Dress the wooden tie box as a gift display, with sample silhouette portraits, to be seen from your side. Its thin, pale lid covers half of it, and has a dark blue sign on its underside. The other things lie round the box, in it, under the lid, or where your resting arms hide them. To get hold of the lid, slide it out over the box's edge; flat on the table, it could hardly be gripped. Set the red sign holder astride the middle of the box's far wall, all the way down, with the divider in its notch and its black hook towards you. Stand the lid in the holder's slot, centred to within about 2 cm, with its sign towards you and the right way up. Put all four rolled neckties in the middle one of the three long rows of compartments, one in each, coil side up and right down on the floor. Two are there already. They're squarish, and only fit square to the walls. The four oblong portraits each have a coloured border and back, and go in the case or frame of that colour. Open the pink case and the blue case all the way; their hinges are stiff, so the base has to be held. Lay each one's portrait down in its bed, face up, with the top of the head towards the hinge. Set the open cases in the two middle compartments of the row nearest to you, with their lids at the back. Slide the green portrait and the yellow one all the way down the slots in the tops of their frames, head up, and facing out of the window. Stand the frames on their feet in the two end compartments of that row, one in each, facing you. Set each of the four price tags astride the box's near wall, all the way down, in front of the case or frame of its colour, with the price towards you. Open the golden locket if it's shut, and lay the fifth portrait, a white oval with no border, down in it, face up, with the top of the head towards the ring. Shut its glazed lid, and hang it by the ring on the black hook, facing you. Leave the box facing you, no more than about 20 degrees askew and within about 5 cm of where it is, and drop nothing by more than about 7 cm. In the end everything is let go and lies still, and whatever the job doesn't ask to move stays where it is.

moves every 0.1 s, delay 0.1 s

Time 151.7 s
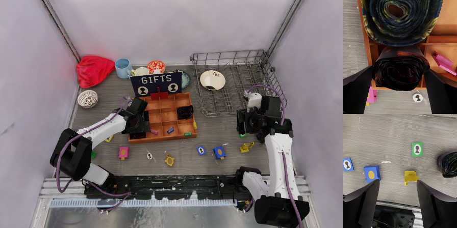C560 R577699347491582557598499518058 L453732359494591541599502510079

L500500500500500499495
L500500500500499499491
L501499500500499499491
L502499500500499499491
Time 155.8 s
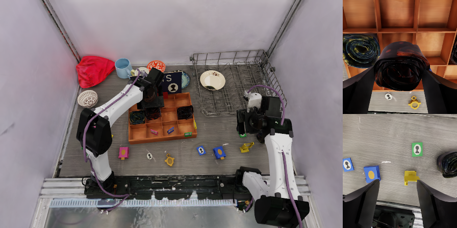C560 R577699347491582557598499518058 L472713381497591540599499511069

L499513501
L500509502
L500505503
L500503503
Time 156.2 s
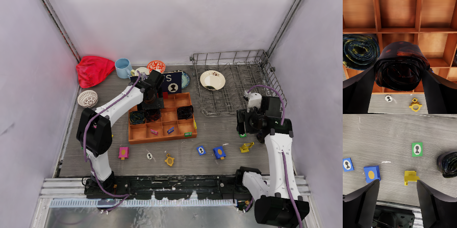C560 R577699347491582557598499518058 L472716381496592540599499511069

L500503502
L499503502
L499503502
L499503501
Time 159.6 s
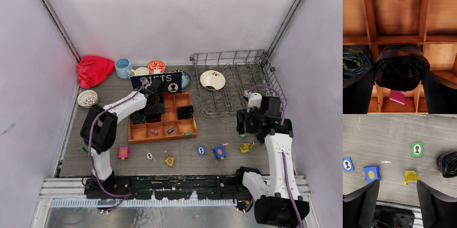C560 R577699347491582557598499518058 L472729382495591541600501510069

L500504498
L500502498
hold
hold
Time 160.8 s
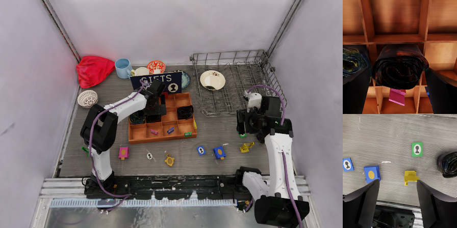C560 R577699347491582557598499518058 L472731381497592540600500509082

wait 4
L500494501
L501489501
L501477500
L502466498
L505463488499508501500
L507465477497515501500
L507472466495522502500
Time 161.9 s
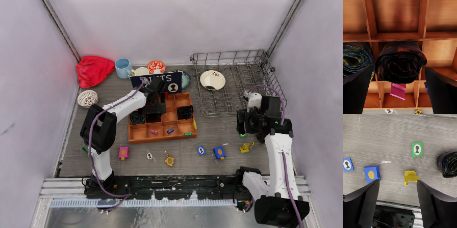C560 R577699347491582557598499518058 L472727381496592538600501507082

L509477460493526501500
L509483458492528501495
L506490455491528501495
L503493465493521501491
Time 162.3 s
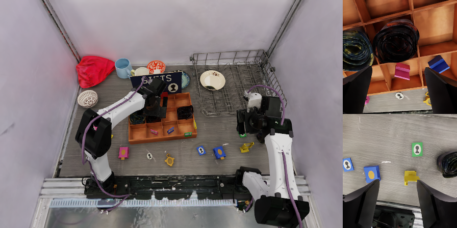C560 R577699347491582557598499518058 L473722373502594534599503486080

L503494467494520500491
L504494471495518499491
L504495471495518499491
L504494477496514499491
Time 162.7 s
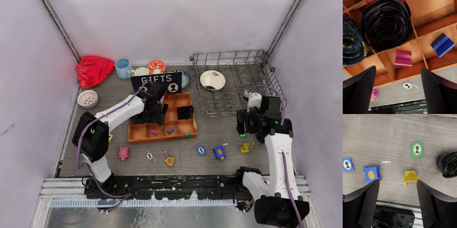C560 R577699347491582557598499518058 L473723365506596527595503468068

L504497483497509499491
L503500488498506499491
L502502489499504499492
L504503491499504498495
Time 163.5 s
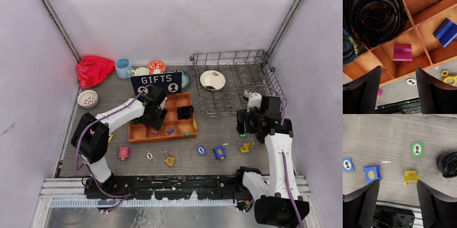C560 R577699347491582557598499518058 L473726361508597523592502460052

L507497496501502498500
L506496496
L506495496
L506495496
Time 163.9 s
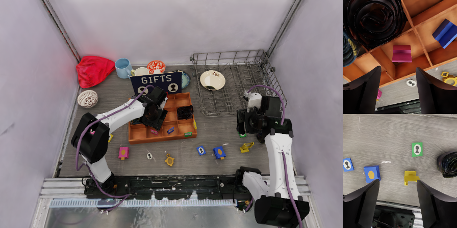C560 R577699347491582557598499518058 L473727361508597523591502459052

L505495496
L503496497
L501496499
L500497500
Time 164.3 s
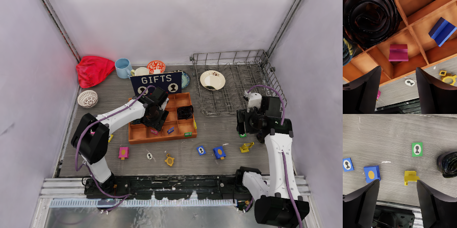C560 R577699347491582557598499518058 L474726360509597524591502458052

hold
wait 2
L499505500
L499510500500498500500
L499514500
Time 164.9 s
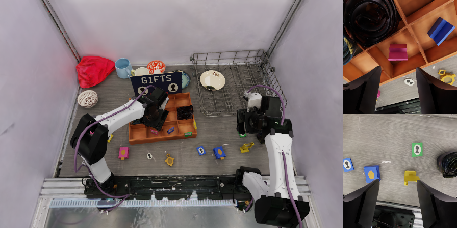C560 R577699347491582557598499518058 L474726360510597524591501458052

L500516501500497500500
L501516503
L502516505
L502518504
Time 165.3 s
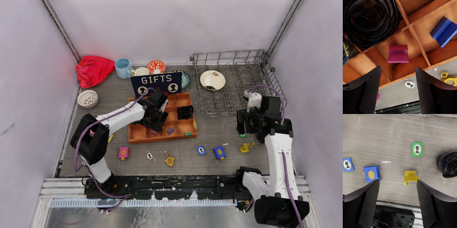C560 R577699347491582557598499518058 L474729359510597524591501458052

L501518503
L501519503
L500520502
L500520502
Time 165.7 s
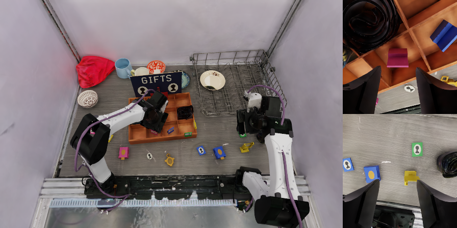C560 R577699347491582557598499518058 L474731360511596525591500459052

L500520501
L500517501
L499514501
L499512501
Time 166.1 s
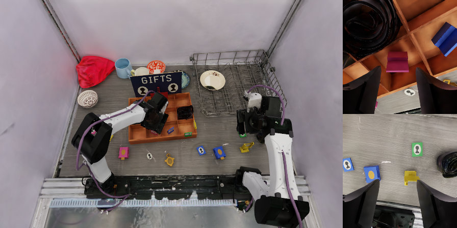C560 R577699347491582557598499518058 L474734360511596525591500459052

L499512501
L499512500
L498512500498499502500
L498510499
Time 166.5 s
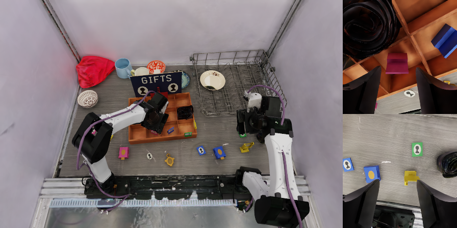C560 R577699347491582557598499518058 L475735360511596525591500459052

L499506500
hold
hold
hold
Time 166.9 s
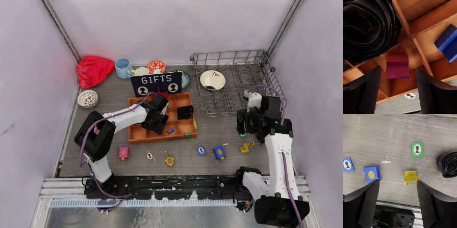C560 R577699347491582557598499518058 L474737360510597524591501459052

hold
L500499501500500499460
L500499501500500500460
L500499501500500500460
L501499500500500500466
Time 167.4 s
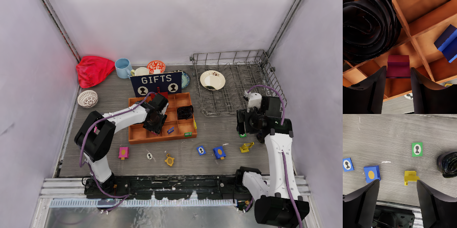C560 R577699347491582557598499518058 L474737360510597524591501460035

L500499500500500500466
L500499500500500500466
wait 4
L500489500
L500479500
L500469500
L501461501
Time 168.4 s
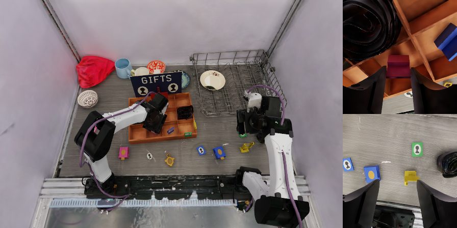C560 R577699347491582557598499518058 L474736360509597523591501460035

L500456499
L498454497
L498459490500493499490
L497466484500487500490
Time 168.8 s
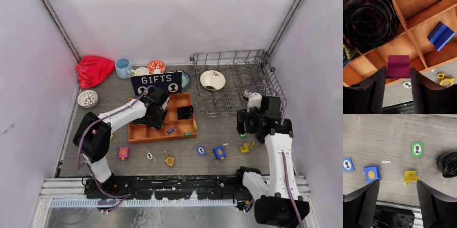C560 R577699347491582557598499518058 L475726361509597523592501460035

L496475478499480500490
L497480477499476501490
L496482479501473500490
L495483481502472501490
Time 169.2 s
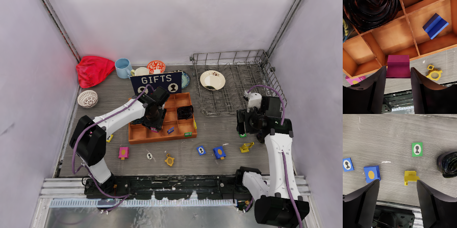C560 R577699347491582557598499518058 L476721355506597522597500475035

L494486482503471501490
L492490482503471501490
L491497486502478502490
L490503490502485502490
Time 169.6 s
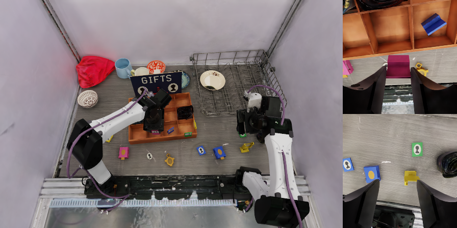C560 R577699347491582557598499518058 L477718351502597524600498500035

L490507494501492503490
L491508495502495503490
L494507498503497502490
L495507499503498501490
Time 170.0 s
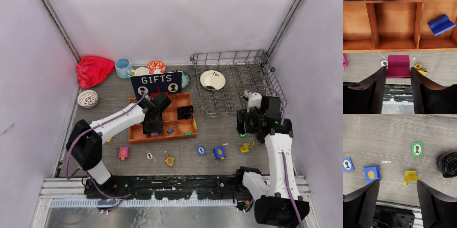C560 R577699347491582557598499518058 L476721349498597523600500509035

L496504500503499501490
L496502500503500501490
L496500501503500501490
L496500500503500501490
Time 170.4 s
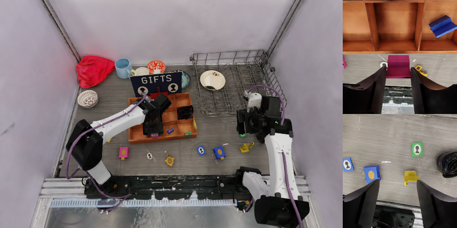C560 R577699347491582557598499518058 L476722349498597523599499510035

L495500499503500502490
L495500499502500502490
L495498499
L497496500
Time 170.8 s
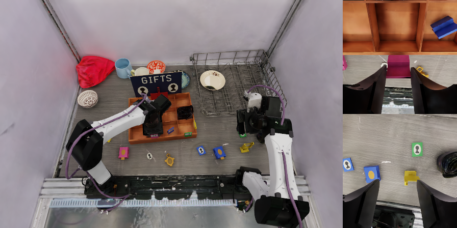C560 R577699347491582557598499518058 L475723349497597524599501510035

L498496500
L499498500
hold
hold
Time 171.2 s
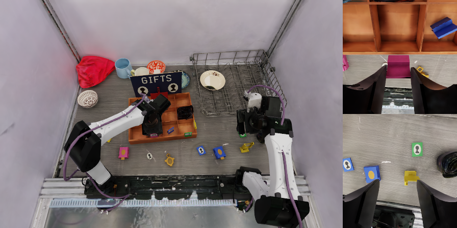C560 R577699347491582557598499518058 L475722349497597526599500510035

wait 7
L500504499500500500490
L500507498501500501490
L500509498
L501508500
L502505504
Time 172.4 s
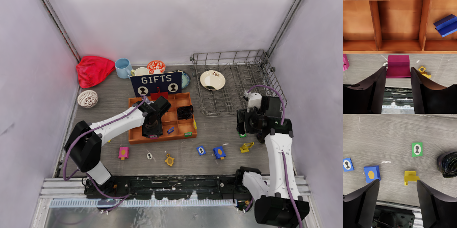C560 R577699347491582557598499518058 L474723348496597525600502509035

L502503505
L502502505
L501502504
L501502504
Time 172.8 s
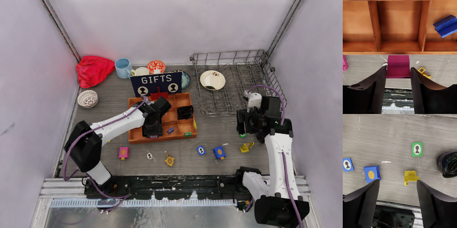C560 R577699347491582557598499518058 L474724348496597525600501510035

L501502503
L501502503
L500502502
L500502501
hold
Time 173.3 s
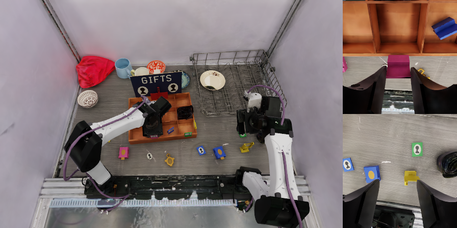C560 R577699347491582557598499518058 L475724349497596527599501510035

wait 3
L499503500
L498504501
L498505501
L499504501
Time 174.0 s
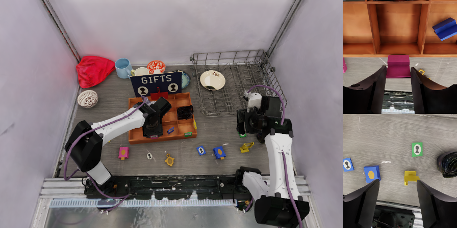C560 R577699347491582557598499518058 L475725349496596527599501510035

L501504501
L501504501
L500505501
L500506500
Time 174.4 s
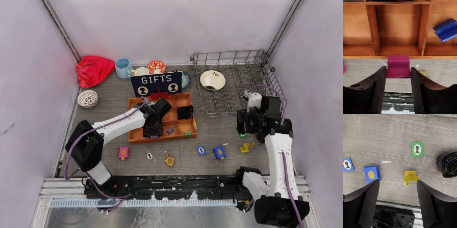C560 R577699347491582557598499518058 L475726349496596527599501510035

L500506500
L500506499
L500507500
L500508500
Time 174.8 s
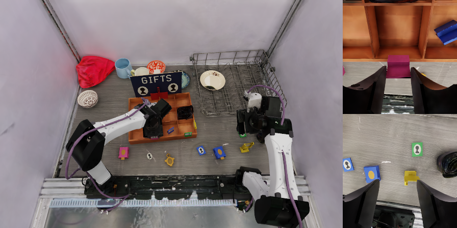C560 R577699347491582557598499518058 L475728349496596527599501510035

L500507500
L500504500
hold
hold
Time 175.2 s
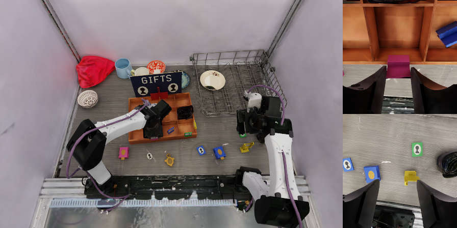C560 R577699347491582557598499518058 L475730349496596527599501510035

hold
L500501500499500499514
L500501500499500499514
L501501500499500499513
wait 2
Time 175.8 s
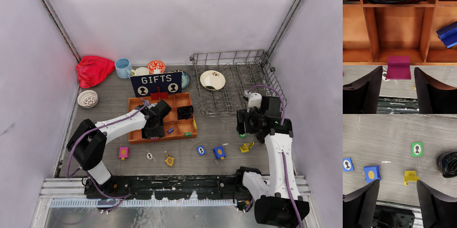C560 R577699347491582557598499518058 L474730349496596527599501510047

hold
hold
hold
hold
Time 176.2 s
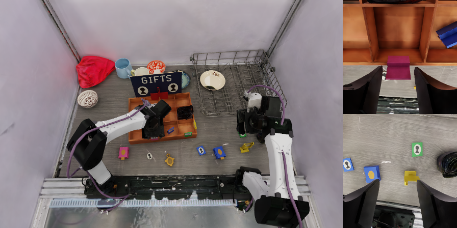C560 R577699347491582557598499518058 L475730349496596526599501511047

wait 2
L500493501
L501488501
L503476500500503500500
L505464499500505500500
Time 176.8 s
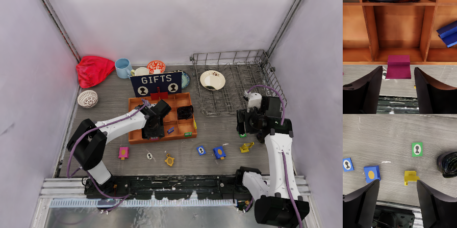C560 R577699347491582557598499518058 L475730349496597526599501510047

L511467502499513500500
L514474502498520501500
L516484503497526502500
L517492503496529503500
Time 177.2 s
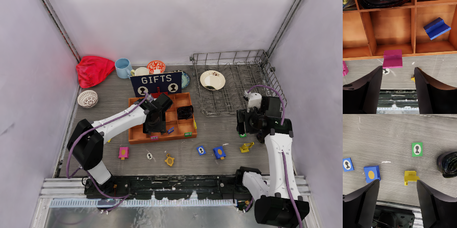C560 R577699347491582557598499518058 L478721351500596526600500501047

L519495504496531503500
L520494504497532502500
L522493506498532500495
L523493506499532500495
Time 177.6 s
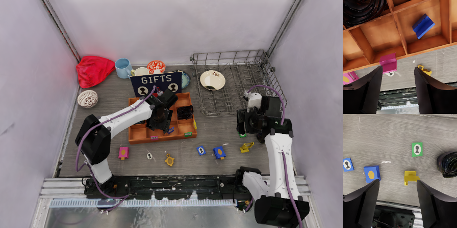C560 R577699347491582557598499518058 L482721354504597522597502475047

L523494507499533500493
L524494507500533500500
L524495507500533499495
L524495507500533499500
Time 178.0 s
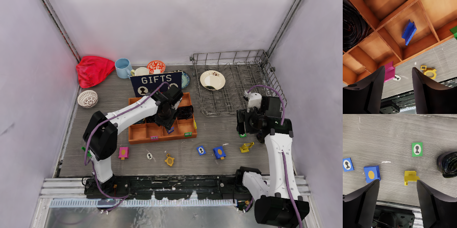C560 R577699347491582557598499518058 L487720358509598520588502452040

L525497507501532498500
L524498506501530498500
L520499503501524498500
L515501501501517498500
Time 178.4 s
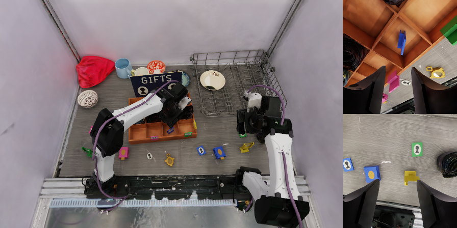C560 R577699347491582557598499518058 L493721362515597517569502428038

L512503499501511498500
L510505498501507498500
L510507498501505498500
L510510498500504498500
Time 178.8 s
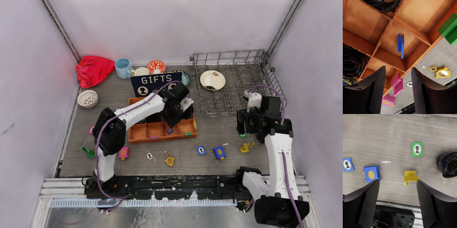C560 R577699347491582557598499518058 L495721362517597516562502421038

L508513496499504499500
L507513495499504499500
L506510495499503499500
L507506495499503498500
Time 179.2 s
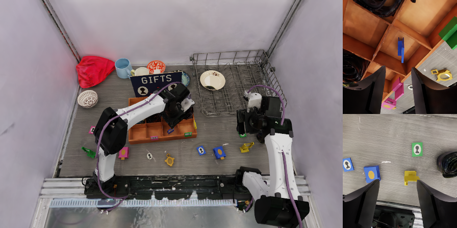C560 R577699347491582557598499518058 L495724363517597515560502420038

L507504496500503498500
L507504495
L506504495
L505503495
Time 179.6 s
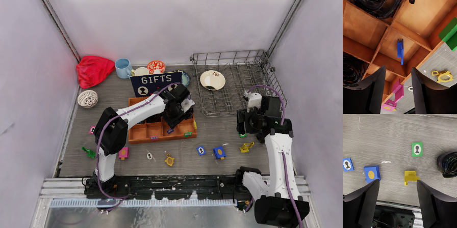C560 R577699347491582557598499518058 L496725363518597515560502420038

L504501497
L502500499
hold
hold
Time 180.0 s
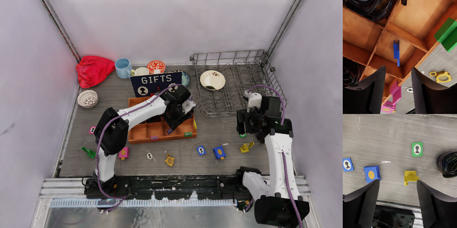C560 R577699347491582557598499518058 L497725362519597515558501419038

hold
L499504500500499500486
L499508500500499500486
L498513501500498500486
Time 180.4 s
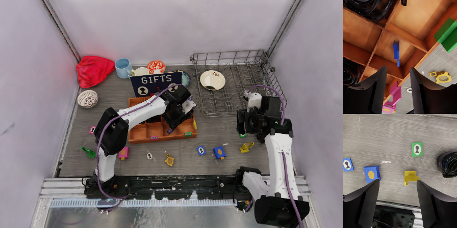C560 R577699347491582557598499518058 L497726362519597515558501419029

L499514501
L500510503
L501506503
L501507503
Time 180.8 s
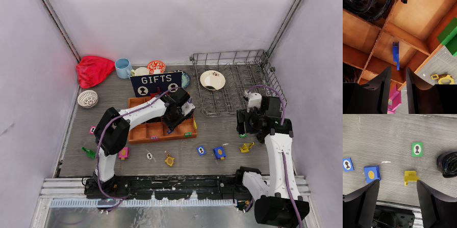C560 R577699347491582557598499518058 L496729361519597515558501419020

L500510503
L499513502
L499513502
L500512502
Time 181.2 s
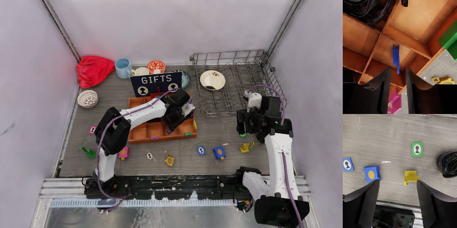C560 R577699347491582557598499518058 L497731361520597515558501419020

L500511502
L500511502
L500510502
L500508502
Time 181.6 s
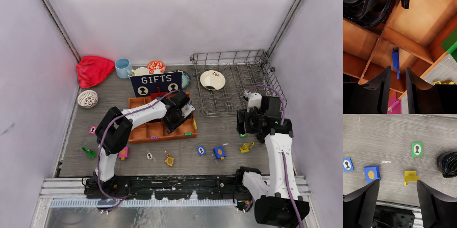C560 R577699347491582557598499518058 L497734361520597515558501419020

L500505502
L499503501
L499502501
L498503501
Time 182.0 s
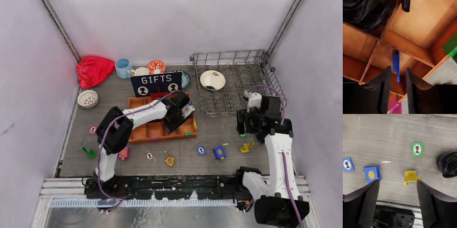C560 R577699347491582557598499518058 L497735362520597515558501419020

L499502501
L499502501
hold
hold
hold
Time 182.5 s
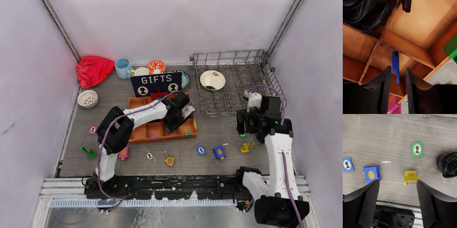C560 R577699347491582557598499518058 L497736362519597515559501419020

hold
L499499500500500500480
L500499500500500500480
L500499500500500500489
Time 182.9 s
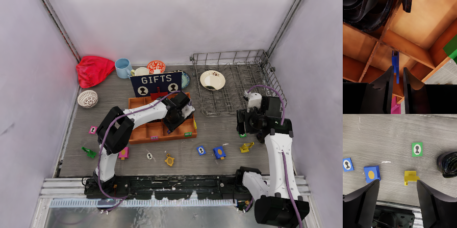C560 R577699347491582557598499518058 L497736361519597515559500419007

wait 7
L499489500
L499479500
L499469500
L501459501
